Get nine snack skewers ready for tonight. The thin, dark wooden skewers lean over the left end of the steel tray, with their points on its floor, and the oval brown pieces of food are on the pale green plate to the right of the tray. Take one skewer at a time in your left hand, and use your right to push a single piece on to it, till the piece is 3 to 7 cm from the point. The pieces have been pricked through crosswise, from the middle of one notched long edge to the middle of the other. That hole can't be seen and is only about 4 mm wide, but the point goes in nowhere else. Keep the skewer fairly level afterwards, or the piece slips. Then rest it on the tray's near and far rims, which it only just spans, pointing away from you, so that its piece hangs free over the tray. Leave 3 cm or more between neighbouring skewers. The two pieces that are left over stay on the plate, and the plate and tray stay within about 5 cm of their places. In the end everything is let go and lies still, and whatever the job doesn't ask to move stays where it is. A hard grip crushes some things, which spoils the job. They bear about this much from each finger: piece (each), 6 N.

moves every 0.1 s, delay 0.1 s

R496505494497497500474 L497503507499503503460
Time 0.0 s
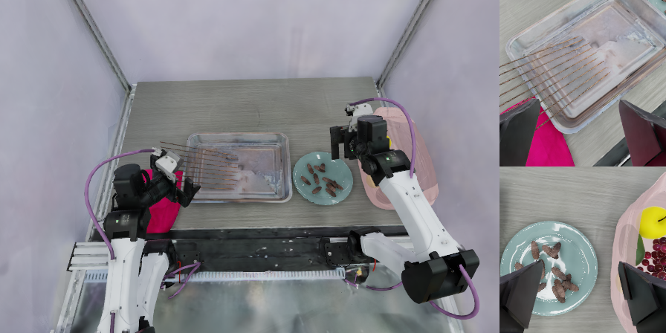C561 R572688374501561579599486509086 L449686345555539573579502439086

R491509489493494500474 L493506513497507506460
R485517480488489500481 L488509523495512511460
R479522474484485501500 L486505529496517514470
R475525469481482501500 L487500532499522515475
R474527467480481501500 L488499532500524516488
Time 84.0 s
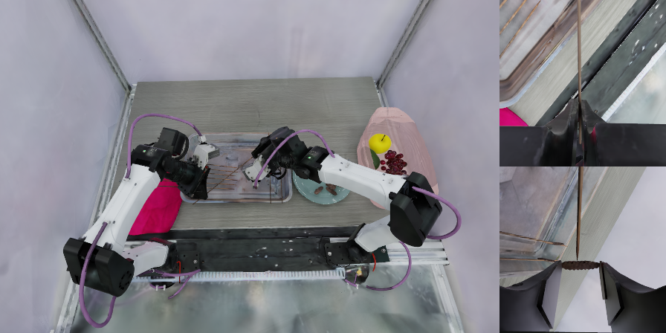C561 R506698377443565550454424546044 L462698334557581509565462434002

R510498502503507500500
R511498503503507500500
R511498503503506499500
R511498503503506499500
R511498503503506499500
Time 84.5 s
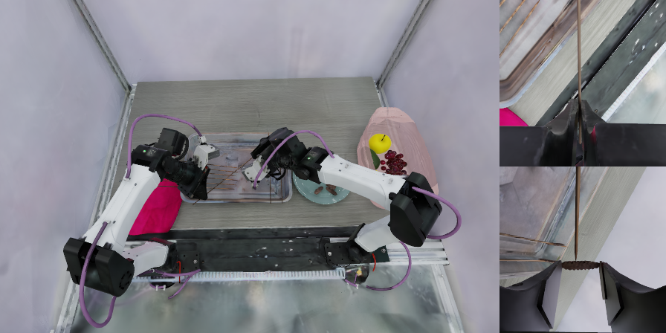C561 R505698377443565550454424546044 L462698334557581509564461434002

R510499503503506499500
R508500503502505499500
R504501503502503500500
R502500502
hold
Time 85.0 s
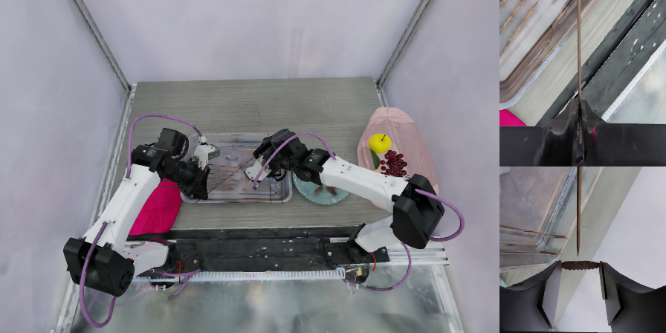C561 R508698377446564554456423547044 L463698334558581508564461433002

hold
R499498500
hold
hold
hold
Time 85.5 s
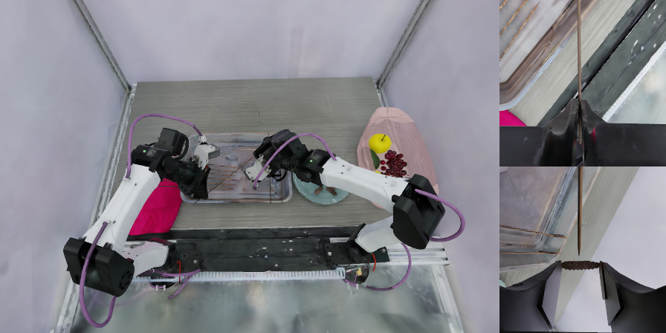C561 R508697378446563555456423546044 L463698334558581509564461433002

hold
R499502500
R499503500
R498503499
R498503498
R498503498
R498503498499499499500
R498503498
R498503497
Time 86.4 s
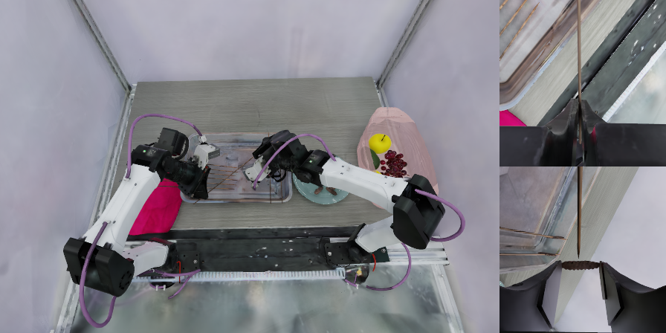C561 R507697377445563555456422546044 L463698334558581509564461433002

R498503497
R497503497
R497503496499498499500
R496503495
R495503494499497499500
R494502492500497499500
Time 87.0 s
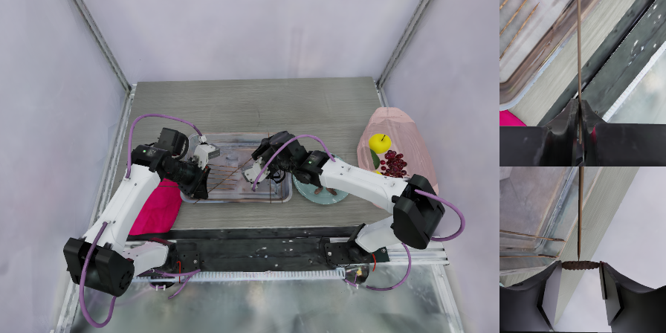C561 R506697376444563554456422545044 L463698334558581509564461433002

R493502492
R493502491
R493501492500500499500
R493501492
R492501492
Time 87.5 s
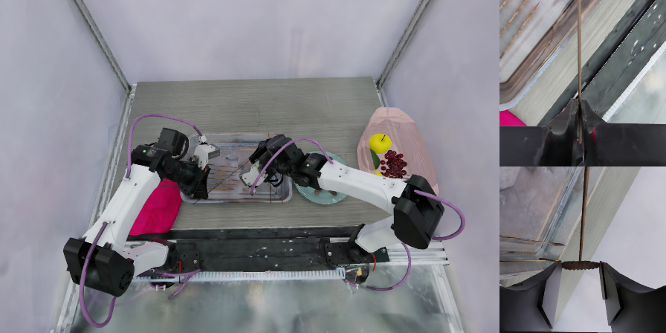C561 R504697374444563554455422544044 L463698334558581509564461433002

R491502492499501500500
R491502493
R491502493
R489502493
R488502492
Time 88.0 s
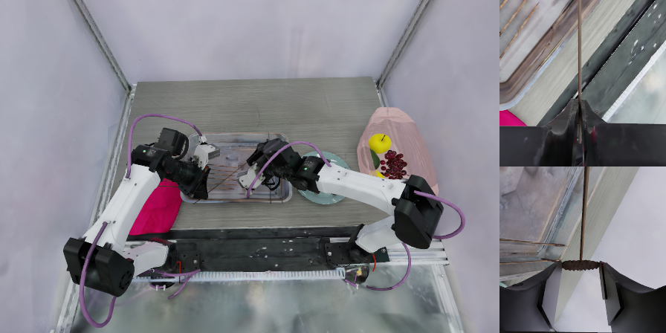C561 R503697372445563556456422544044 L463698334558581509563461433001

R486502491498500500500
R484502490
R483501490
R483500491 L500499502
R483498492 L500499503
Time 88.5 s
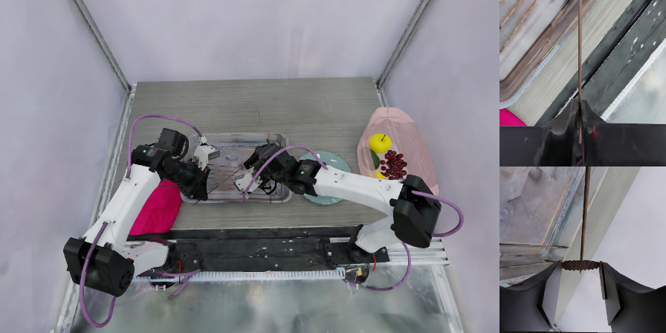C561 R501698369447563557456422545044 L462698333558581507563461433001

R482498492498499500500 L501499503
R483498493 L501499503
R486498494 L501499503
R489498496 L501498503
R491498498 L501498502
